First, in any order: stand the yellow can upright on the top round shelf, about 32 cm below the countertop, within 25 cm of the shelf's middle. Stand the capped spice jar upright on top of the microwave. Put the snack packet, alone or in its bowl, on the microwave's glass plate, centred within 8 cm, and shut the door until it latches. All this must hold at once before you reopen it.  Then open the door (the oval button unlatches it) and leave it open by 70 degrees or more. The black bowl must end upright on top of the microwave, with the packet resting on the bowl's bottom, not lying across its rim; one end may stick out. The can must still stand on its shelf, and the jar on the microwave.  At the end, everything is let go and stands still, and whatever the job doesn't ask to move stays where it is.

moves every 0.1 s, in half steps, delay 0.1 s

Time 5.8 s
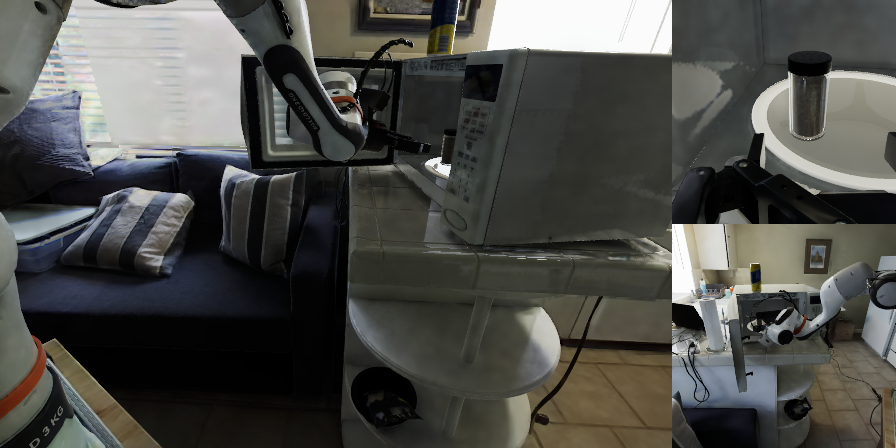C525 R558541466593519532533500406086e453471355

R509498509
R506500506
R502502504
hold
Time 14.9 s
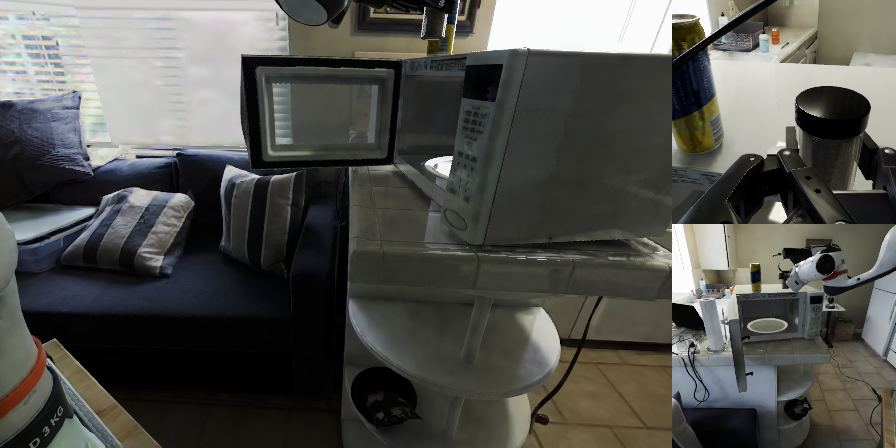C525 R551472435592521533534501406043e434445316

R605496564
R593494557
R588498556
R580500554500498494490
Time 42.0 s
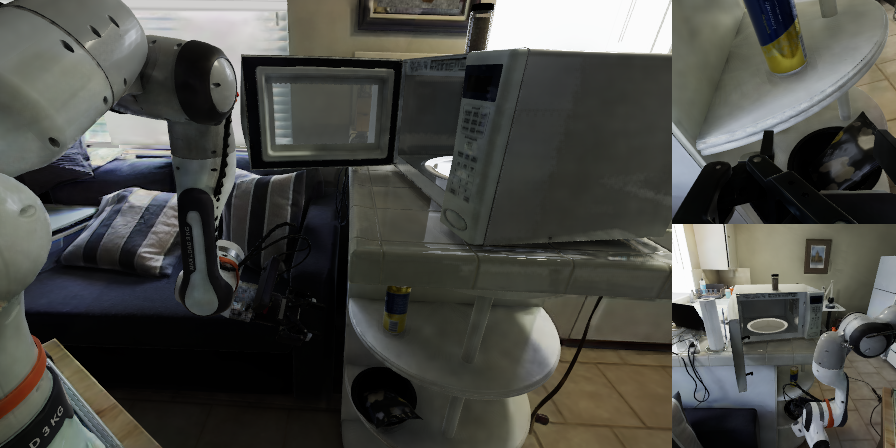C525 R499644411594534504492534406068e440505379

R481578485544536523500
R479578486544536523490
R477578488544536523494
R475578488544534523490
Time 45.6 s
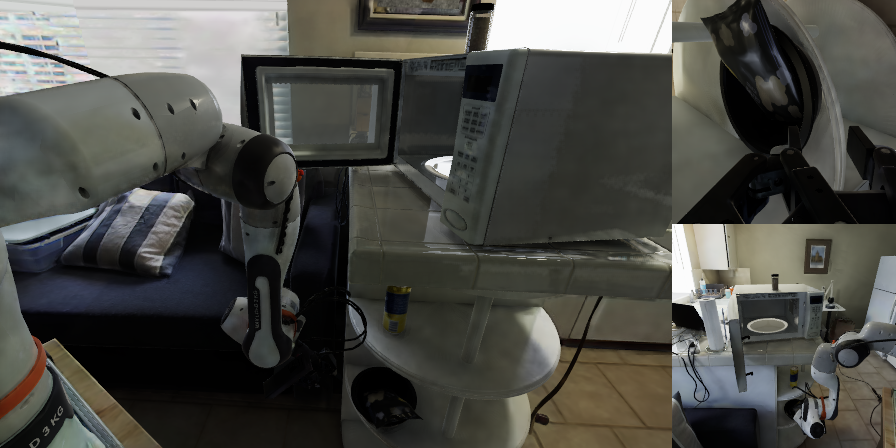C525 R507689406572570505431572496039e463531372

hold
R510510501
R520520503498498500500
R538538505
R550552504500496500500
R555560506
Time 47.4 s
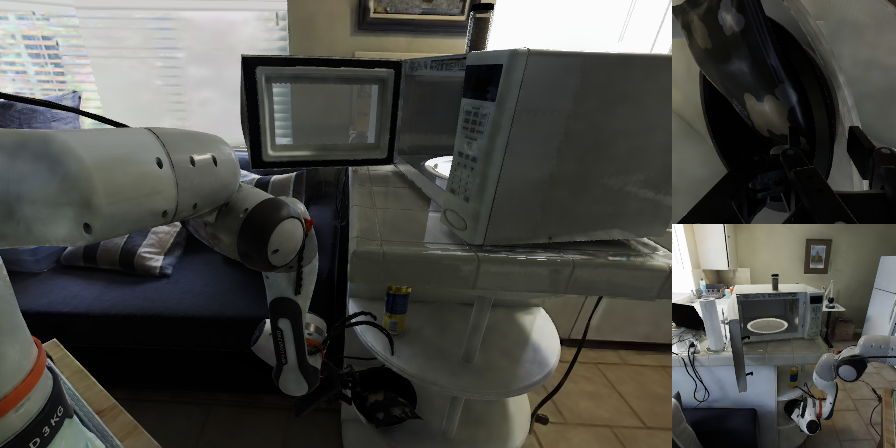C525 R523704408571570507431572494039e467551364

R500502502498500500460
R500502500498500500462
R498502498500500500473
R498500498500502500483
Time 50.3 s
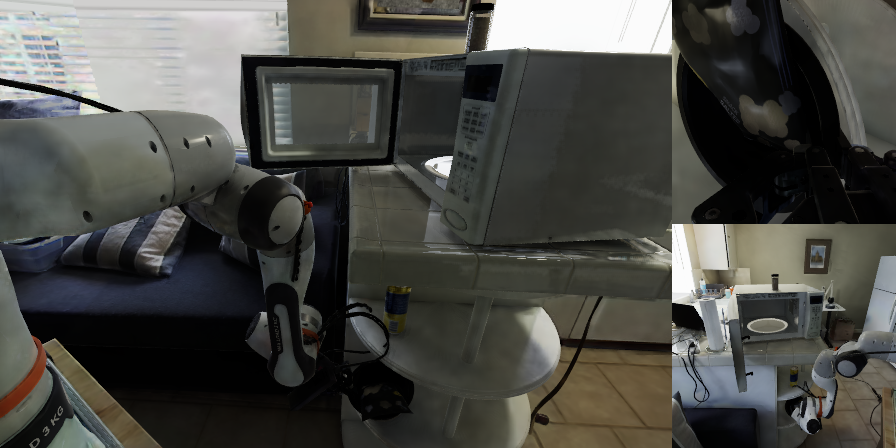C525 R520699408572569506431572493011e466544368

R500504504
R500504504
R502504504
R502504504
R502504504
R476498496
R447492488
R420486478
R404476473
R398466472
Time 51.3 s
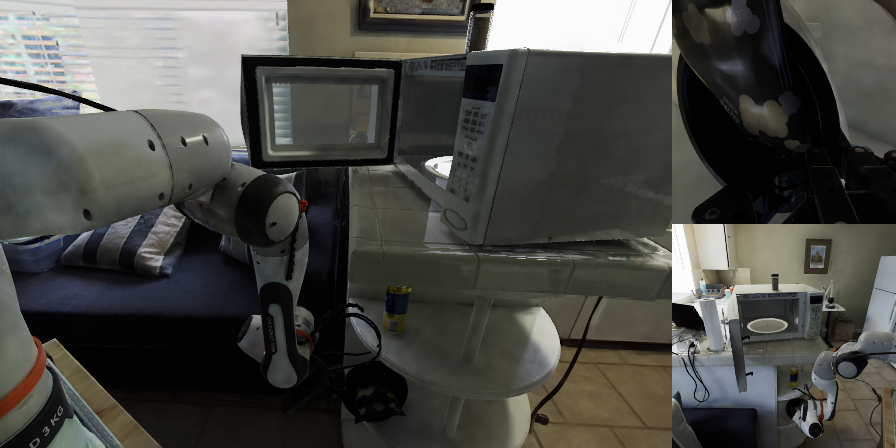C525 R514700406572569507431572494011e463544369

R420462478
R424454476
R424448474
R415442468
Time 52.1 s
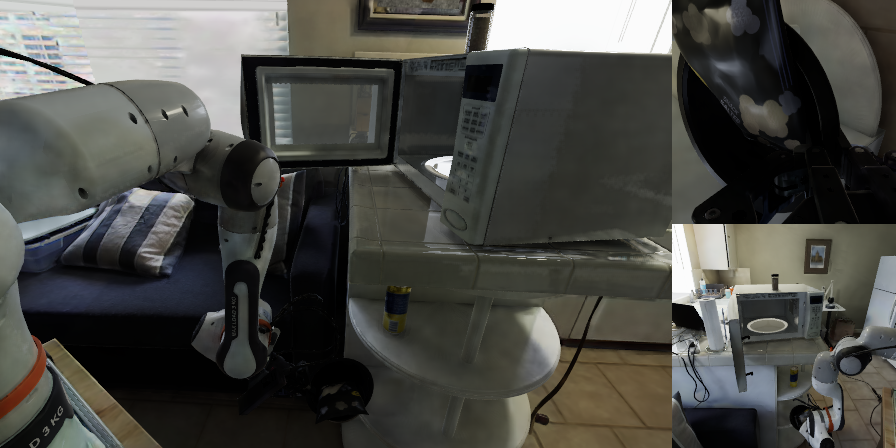C525 R489692401572569509432573493011e454530376

R395354470
R428378475
R446364478
R456352479496504500490
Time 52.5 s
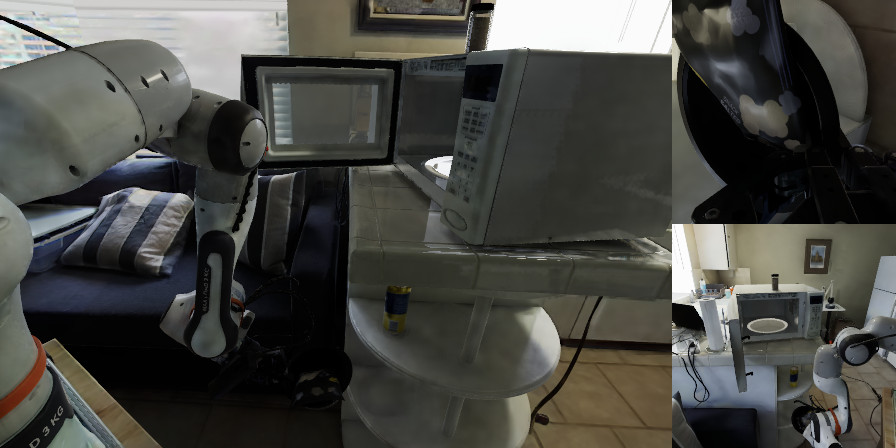C525 R476677401572569510432573493011e449516378

R463334483496506500490
R463318487496504500490
R475354486494502500490
R477352486494500500490
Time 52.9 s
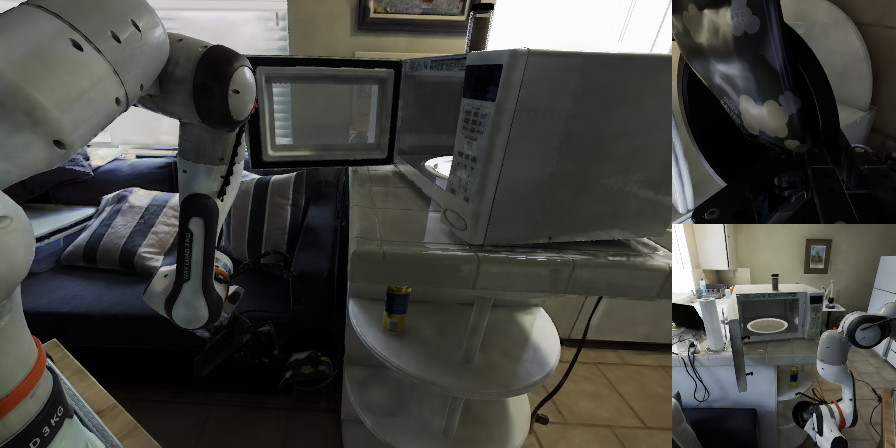C525 R472660402572569509431572495011e447501376

R475348486492502501490
R471336490492502501490
R467320494492500503490
R475360492494500502490
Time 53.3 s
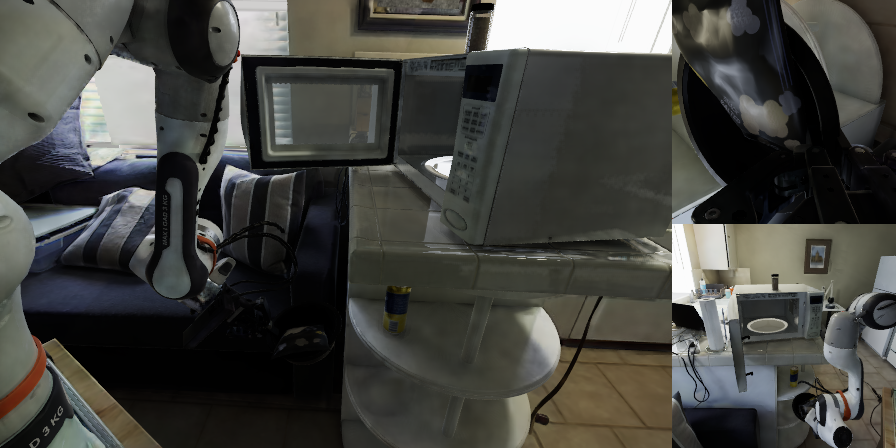C525 R469639403573568509432573495011e443482368

R479358494494500504490
R481356493494500504490
R480344503492500505490
R481328511494500504490
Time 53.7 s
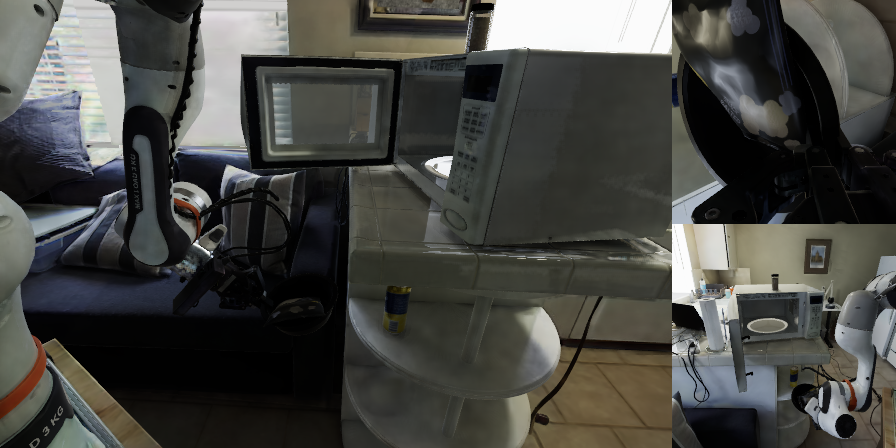C525 R466620405574567508433574495011e438467357

R485322519496500504490
R490320523
R496324526496498504490
R498328530496498502490
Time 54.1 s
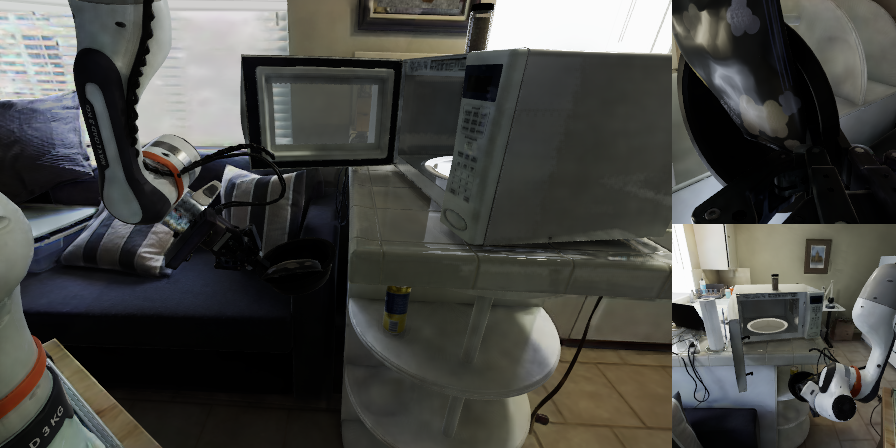C525 R465599411574566507434575495011e432456344

R503334538
R505338544496498502490
R510340551496498500490
R514342559
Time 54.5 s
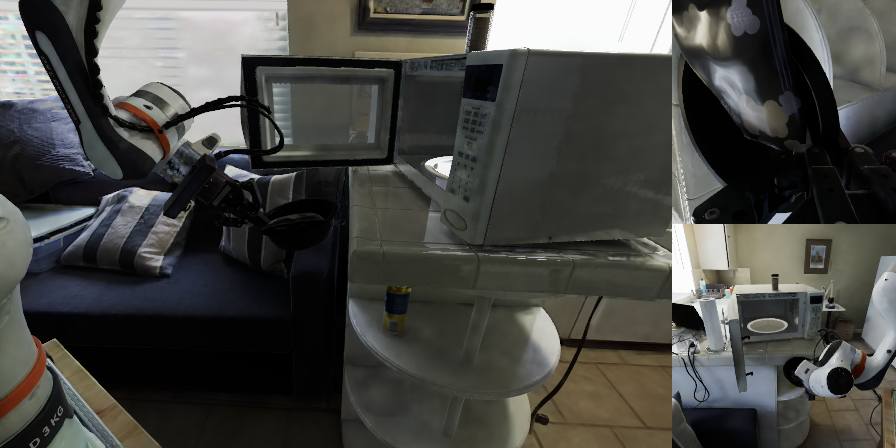C525 R466576418575566508434575495011e426448330

R521346563496498498490
R525350566496498498490
R539360567
R553368570496500498490
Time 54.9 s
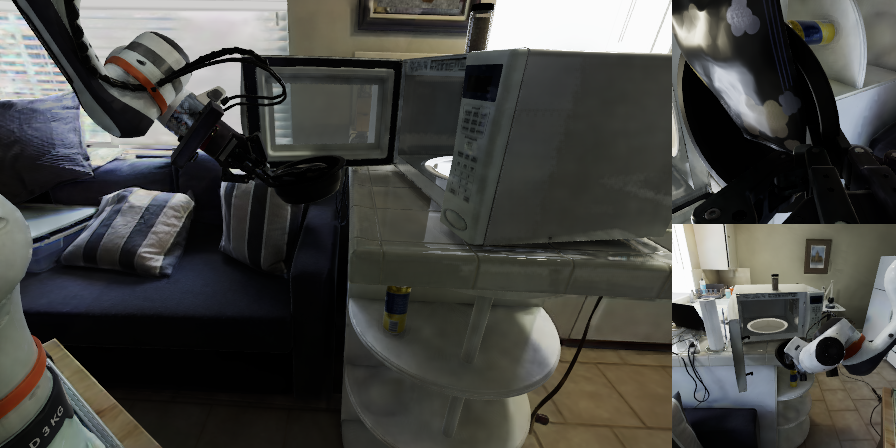C525 R469554427576564509436577495011e423445323

R565396563
R572422557
R574444549494500504490
R580466546494500504490
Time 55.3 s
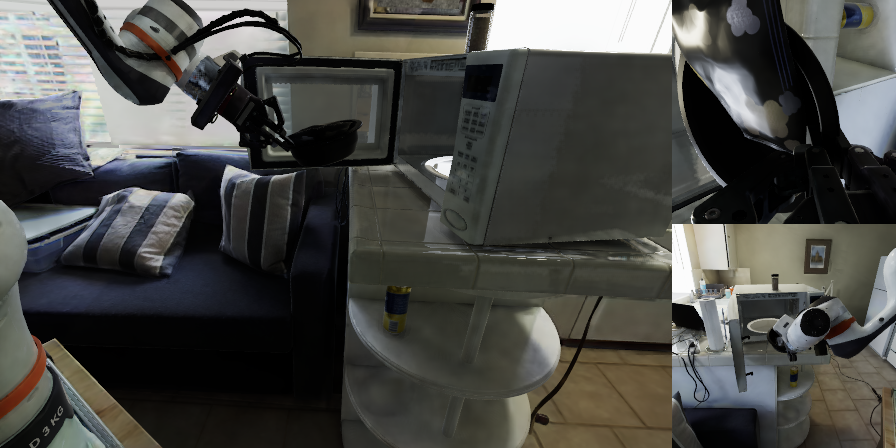C525 R479538436578561510439579496011e424445322

R584478548494500506490
R582486548494498506490
R586494550496496504490
R590498551496494504490
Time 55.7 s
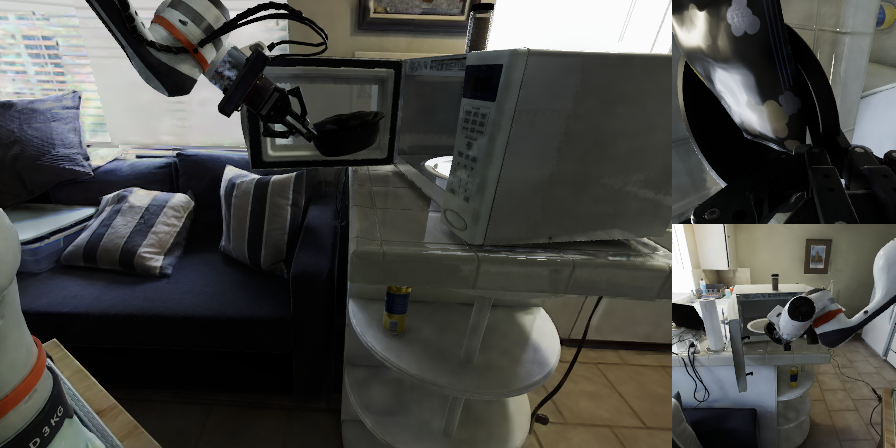C525 R492534440578562506438578496011e429447326

R584500548498494504490
R588502550498494504490
R592502549498494502490
R586500550498492502490
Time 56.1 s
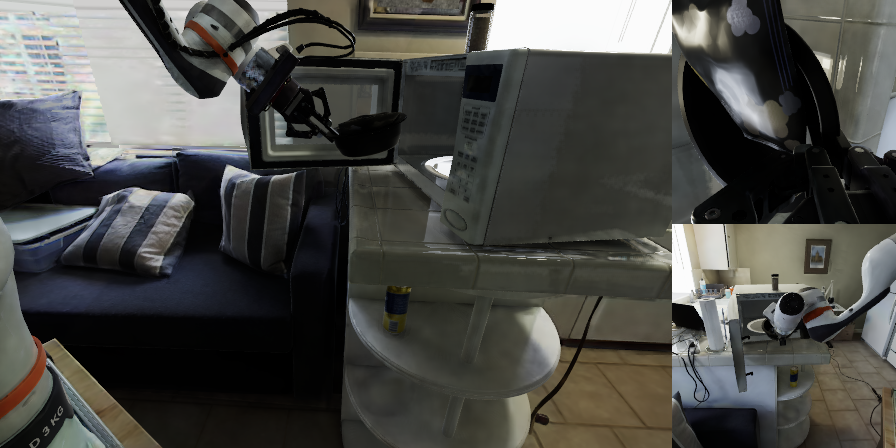C525 R505534443578563505438578496011e433449331

R590502549498492502490
R592502551500492502490
R588500548500492502490
R592500549500492502490
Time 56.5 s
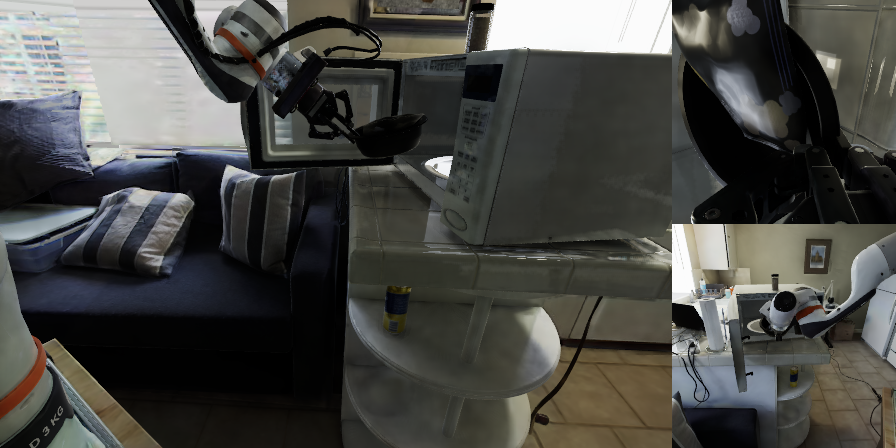C525 R517535447578563505438578496011e438452336

R594500551498492502490
R588498550498492502490
R592500551500492502490
R596500551500492502490
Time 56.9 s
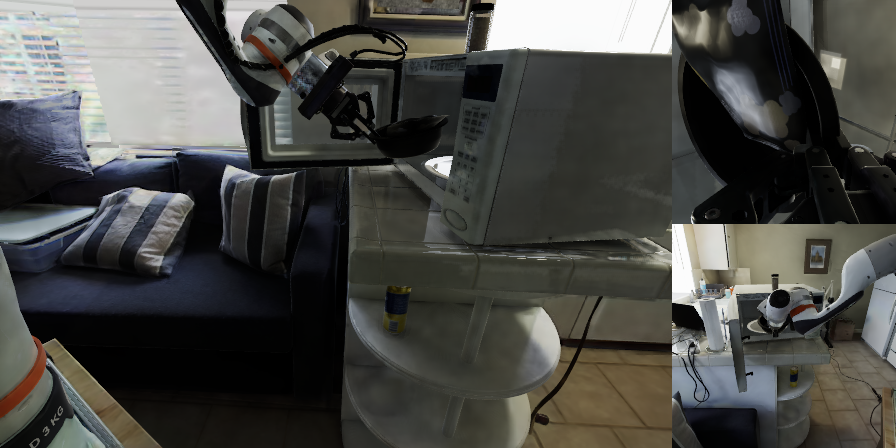C525 R529536450578563505437578496011e444456340

R592500549500492502490
R596500549500492502490
R598502551500494502490
R592502549500494502490
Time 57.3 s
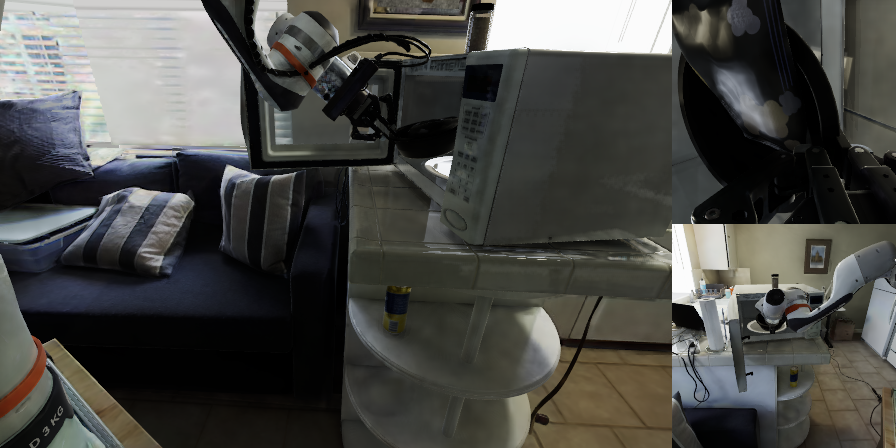C525 R540537453578563505438578495011e449460344

R594506549500494502490
R596512551502492504490
R582510546502492504490
R577516540502494506490
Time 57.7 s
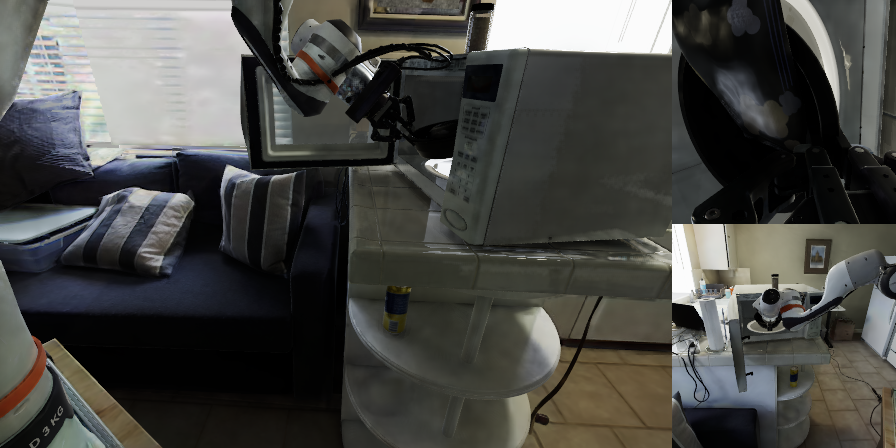C525 R554538457579562505438579495011e455467349

R569520537502494506490
R553516534502494506490
R546518531502494504490
R540518527502494504490
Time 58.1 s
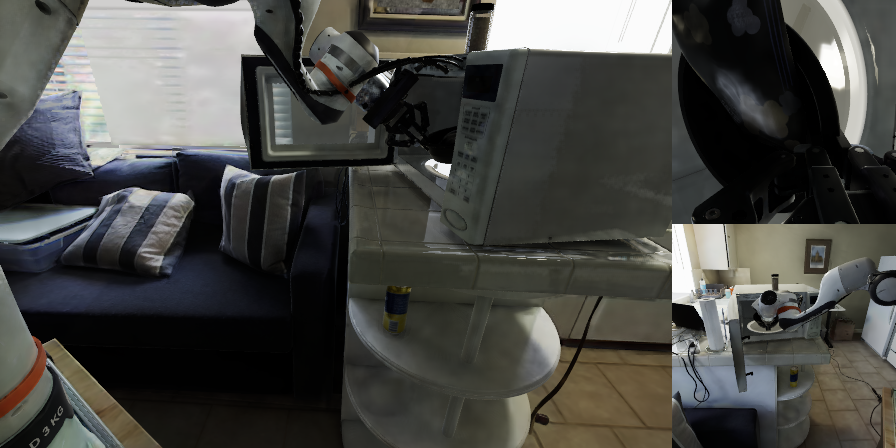C525 R562541459578562505438579495011e459473353

R538516525502494506490
R530510522502494506490
R528506520502494506490
R525506518502494504490
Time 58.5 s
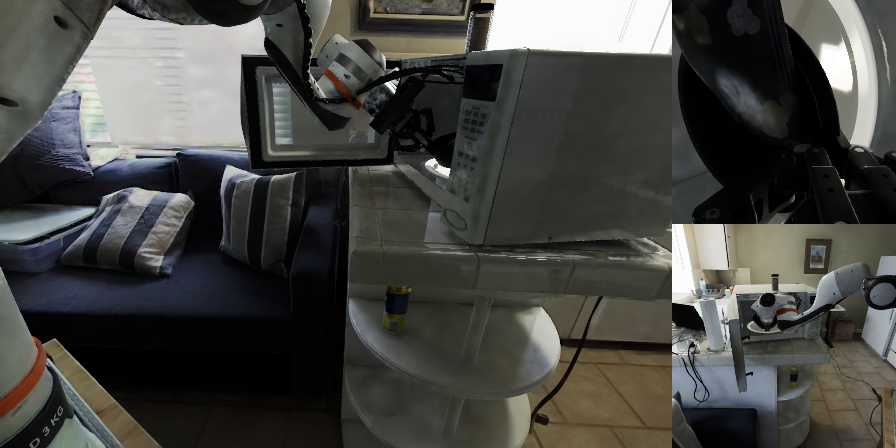C525 R565544460578562505438578495011e461476354

R525506518502492504490
R525508518502492504490
R527510518502494504490
R523506516502494504490
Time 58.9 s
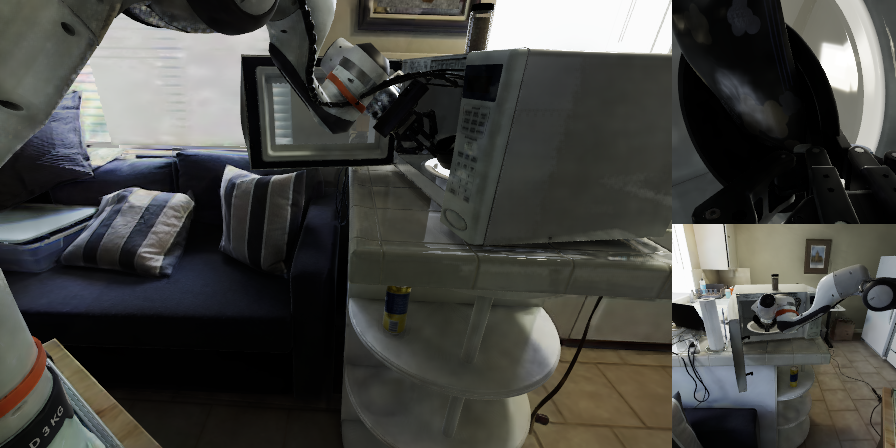C525 R567545461578562505438579495011e462478355

R519502517502494504490
R513500515500494506490
R511500515500494506490
R511500513500494506490
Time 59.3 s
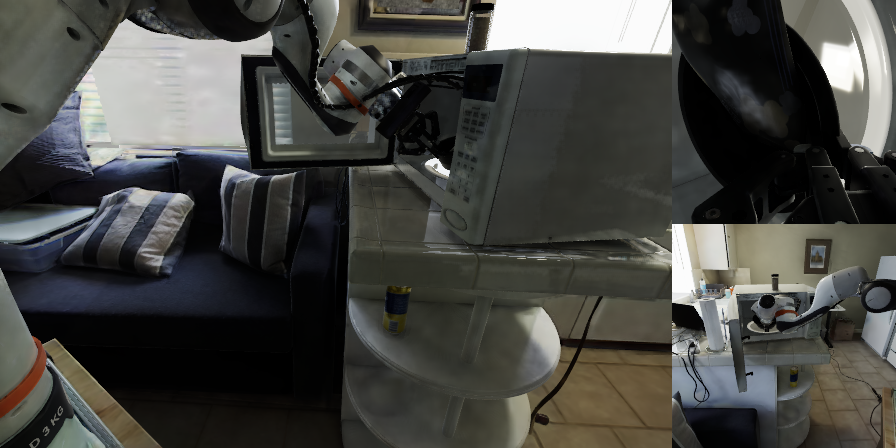C525 R568546461578562505438579495011e463479356

R511500511502494506490
R509502511502494504490
R507502508
R502502506
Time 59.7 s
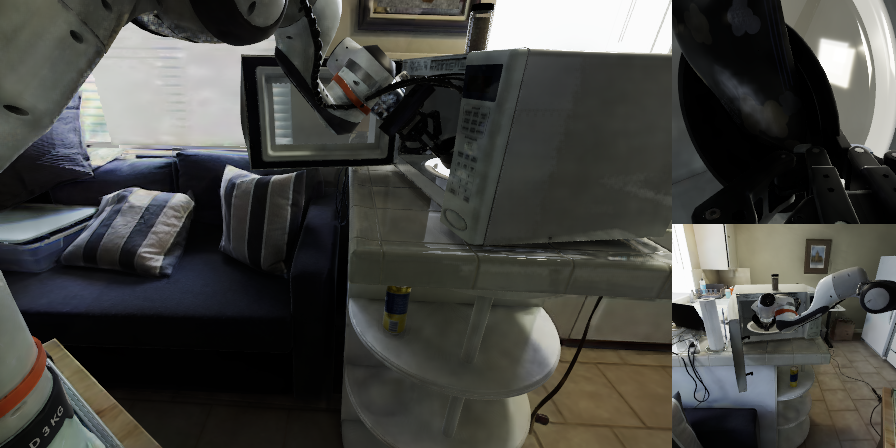C525 R569546462577563507437578494011e464480356

R498502504
R496502502
R496502500
R496502500
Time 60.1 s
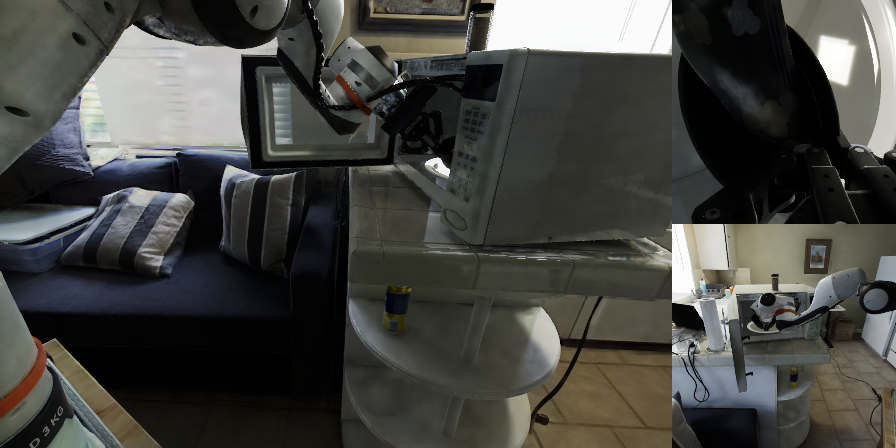C525 R570546463577563508437577494011e464480356

R496502500
R496502500
R496502498
R496502498
R496502498
R496502498500500500528
R496502498500500500528
R496502498500500500527
R498502498500502500518
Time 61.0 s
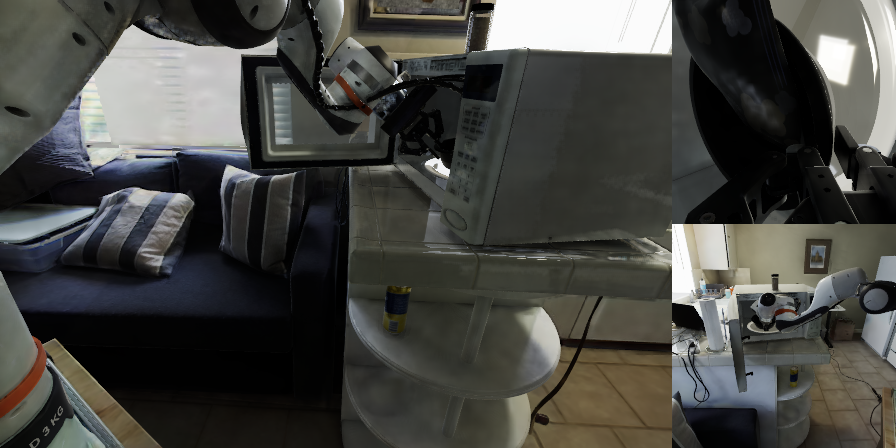C525 R569546463577563508437577494030e464480356

R500500496500502500509
R502498496
R502496496
R502496496
R502496496
R502496496
R502496496
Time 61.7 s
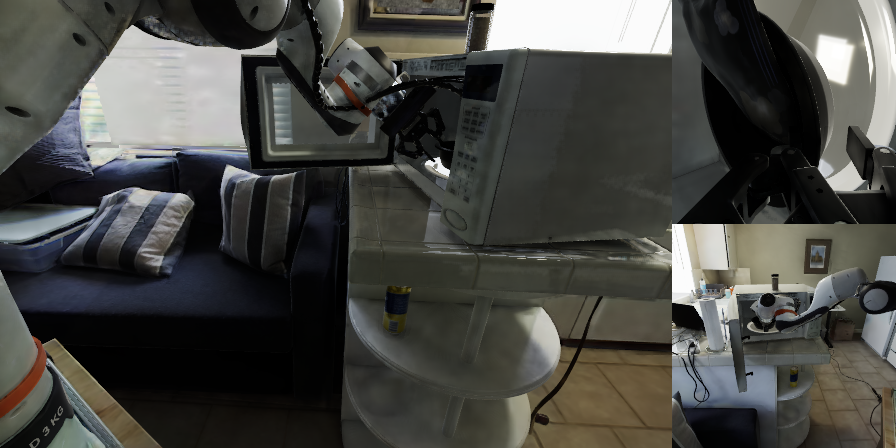C525 R569546463577564508437577494038e464480356

R502496496
R479478494
R457462491
R431452487
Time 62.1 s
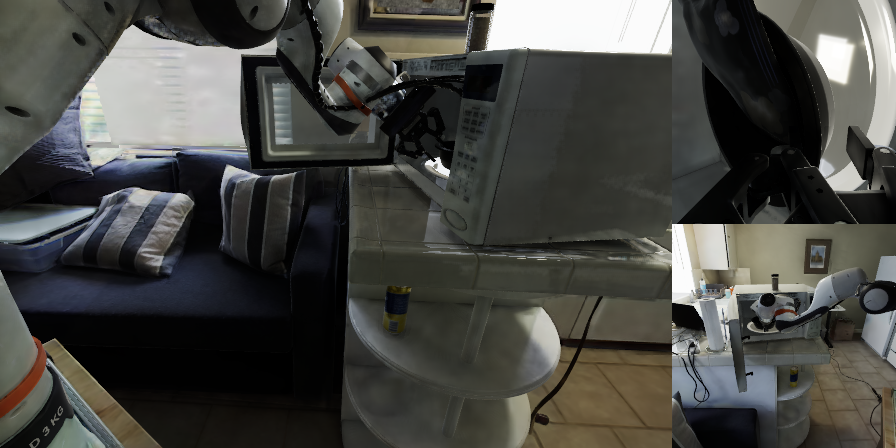C525 R569545463577563508437577494038e464479356

R408448483
R396450476
R416466474
R414478470496500502492
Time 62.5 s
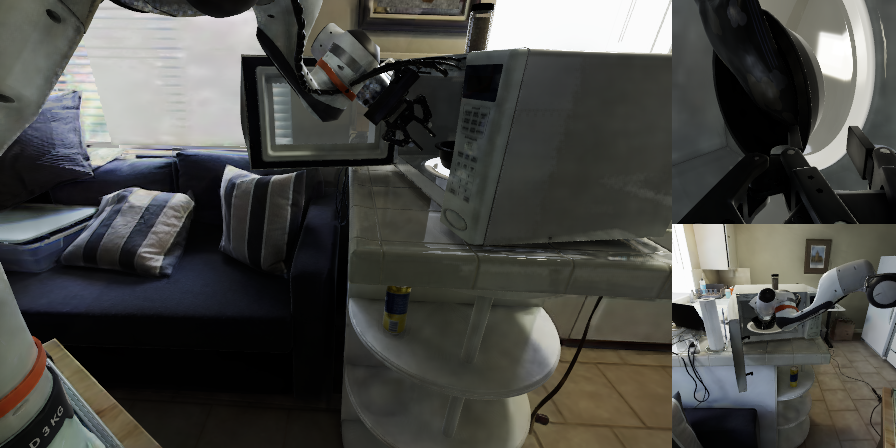C525 R559538464577563509437578495038e459473354

R411490466496500502492
R401496467498500500493
R418496470
R414494470498500498494
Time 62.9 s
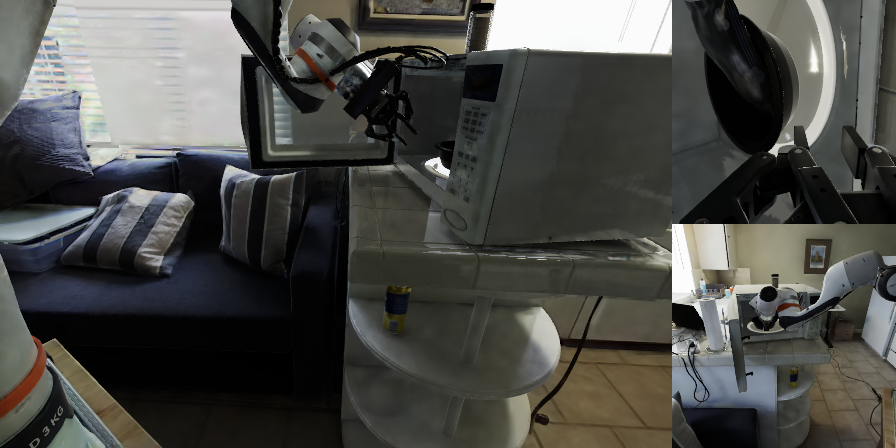C525 R547537462576564509436577495030e453466350

R411490468498500498494
R403490469498500496495
R422490472
R420488472498500496494
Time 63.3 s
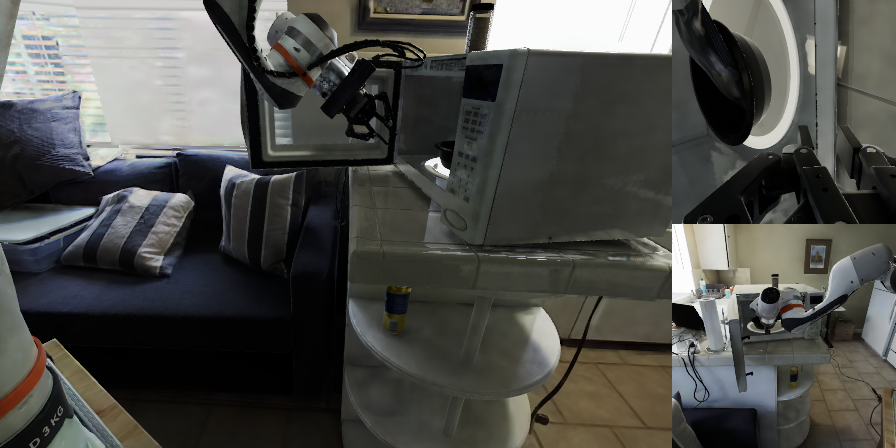C525 R534537460576565508435576495024e448461347

R418488472498498496494
R410488473
R426488475
R422486476498500494495
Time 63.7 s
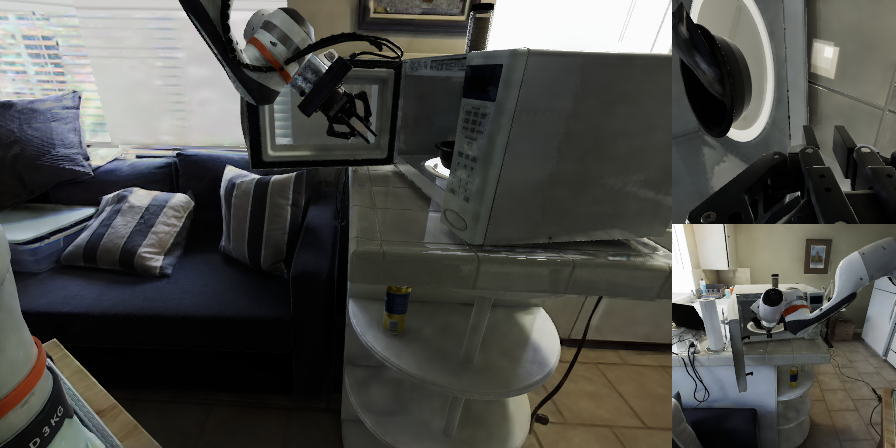C525 R521537457575565508435576495018e442457343

R418486474498500494495
R408488475
R424488478
R422488478500498494495
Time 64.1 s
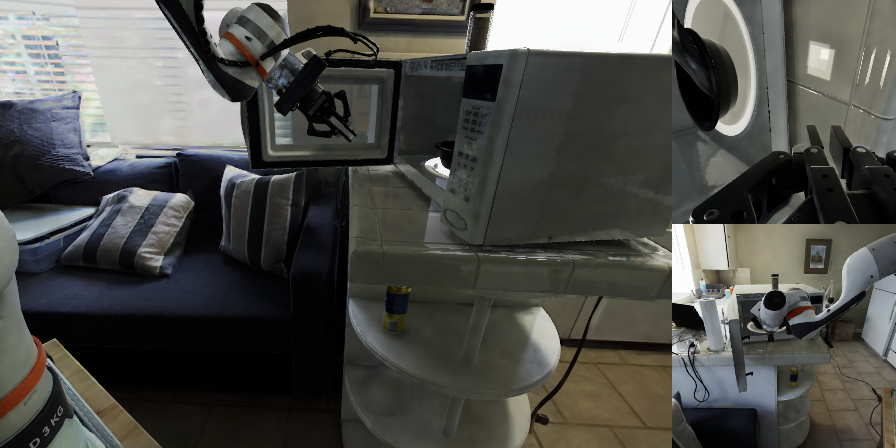C525 R509536455576564507436576494013e437454340

R420488478502498494495
R412488478502498494495
R428488481502498494500
R425488484501496492495
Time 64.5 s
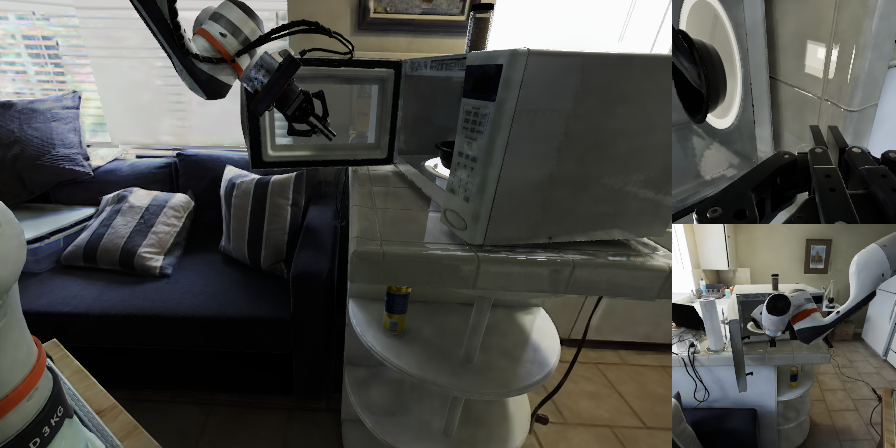C525 R499536454577564508436577494008e434452338

R421488484501494490500
R411488487501494486500
R429486489501494486500
R427484493503492484500
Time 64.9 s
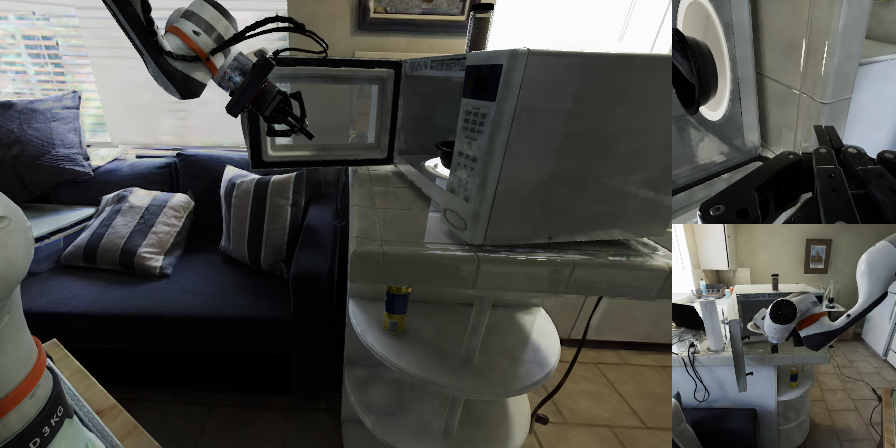C525 R486536452578562509438578494003e430450336

R425484496505490482500
R418484498506490477490
R432486499505492480496
R428486503506490477496
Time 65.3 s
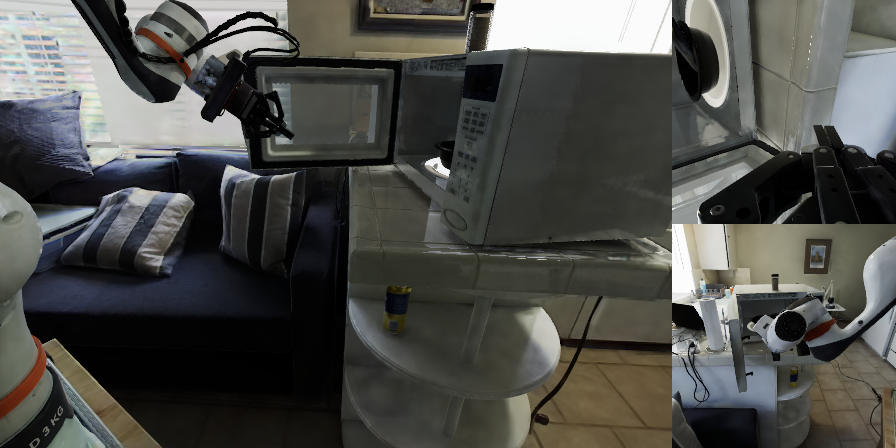C525 R473536452582556513444583493000e426450335

R426484507506486473500
R417486510508484469500
R433488511506486475500
R429490515508486473500
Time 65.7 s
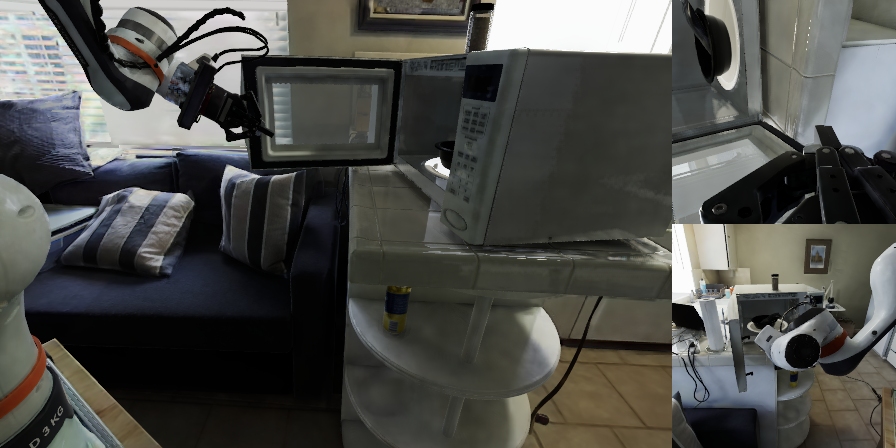C525 R461535452587546518454589492000e423450335

R428492523508484469500
R424496528510482467500
R415500538509482465500
R411502547510482467500
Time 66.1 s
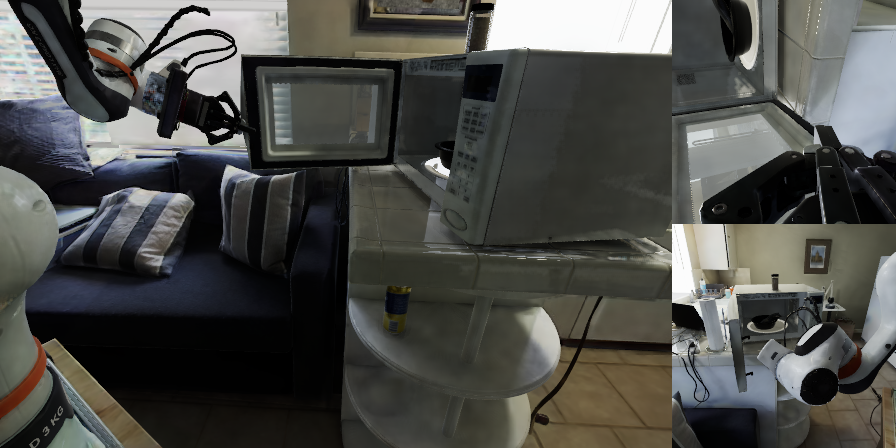C525 R452534453590535525466594492000e420451337

R410502557510482467500
R434500551508486475500
R443500568507490481500
R450500586505492484500
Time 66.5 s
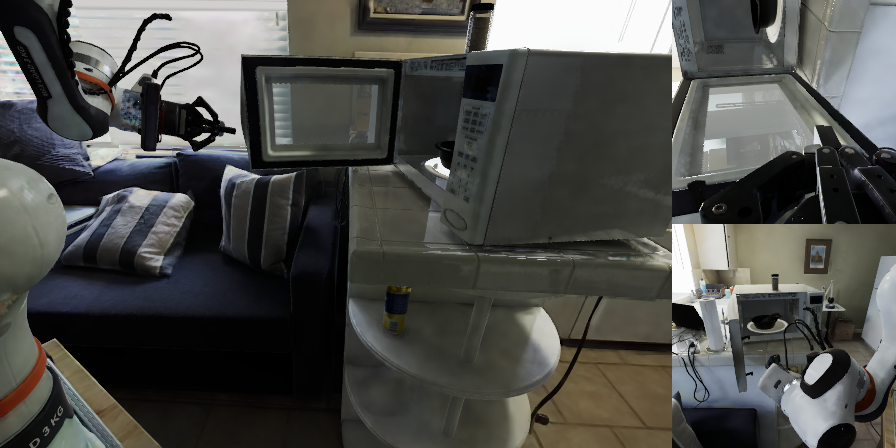C525 R440535457592521533480598493000e416454343

R447498602507492483500
R456502587505494488500
R465506595501496490500
R474506602500496494500
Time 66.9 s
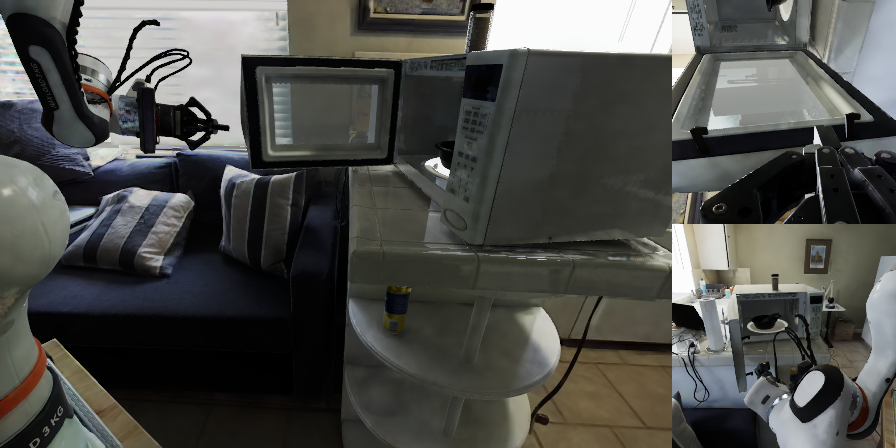C525 R434535466592515536486599496000e414460351

R477502616500498494500
R483500600
R488502603
R492504607498498494500
